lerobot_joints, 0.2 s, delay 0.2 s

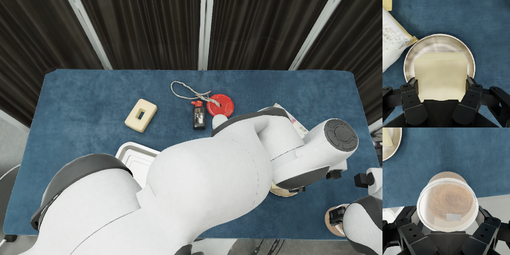R joints -2 -16 -36 -166 -24 142 -55, 243 -429 104, -17 2 -98, -10 -99 0, 82. L joints -37 40 -19 -100 17 137 -21, 384 -289 59, -2 -1 -100, -100 -4 2, 62. Camera 208 -16 859, 37 3 -93, 4 -100 -1
{"right_j1.pos": -1.7, "right_j2.pos": -15.6, "right_j3.pos": -36.4, "right_j4.pos": -165.7, "right_j5.pos": -23.8, "right_j6.pos": 142.0, "right_j7.pos": -55.3, "right_grip.pos": 97, "left_j1.pos": -36.6, "left_j2.pos": 40.0, "left_j3.pos": -19.3, "left_j4.pos": -100.2, "left_j5.pos": 16.7, "left_j6.pos": 137.0, "left_j7.pos": -21.3, "left_grip.pos": 73}

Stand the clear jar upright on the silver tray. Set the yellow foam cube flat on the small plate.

{"right_j1.pos": -1.7, "right_j2.pos": -15.6, "right_j3.pos": -36.4, "right_j4.pos": -165.8, "right_j5.pos": -23.8, "right_j6.pos": 142.0, "right_j7.pos": -55.3, "right_grip.pos": 50, "left_j1.pos": -37.7, "left_j2.pos": 41.3, "left_j3.pos": -18.3, "left_j4.pos": -98.4, "left_j5.pos": 17.8, "left_j6.pos": 136.7, "left_j7.pos": -22.0, "left_grip.pos": 100}
